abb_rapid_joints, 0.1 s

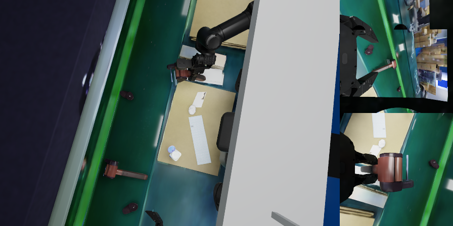R joints -41 -104 40 -135 -141 61 -44, 274 -344 154, 16 3 -99, 30 -95 2, 31. L joints 33 45 68 -134 44 67 -46, 374 454 242, 75 -31 -59, -37 -93 1, 108. Camera 297 104 1308, 4 -17 -98, -98 -22 0
T_ROB_R: MoveAbsJ [-40.7,-104.4,39.7,-135.3,-141.4,61.1,-44.1], vmax, fine, tool0;
T_ROB_R: g_MoveTo 30.7;
T_ROB_L: MoveAbsJ [33.2,44.8,68.2,-133.5,44.2,66.7,-46.5], vmax, fine, tool0;
T_ROB_L: g_MoveTo 107.8;

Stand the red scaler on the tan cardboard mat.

T_ROB_R: MoveAbsJ [-38.3,-103.6,39.5,-136.7,-145.8,58.2,-49.3], vmax, fine, tool0;
T_ROB_R: g_MoveTo 0.0;
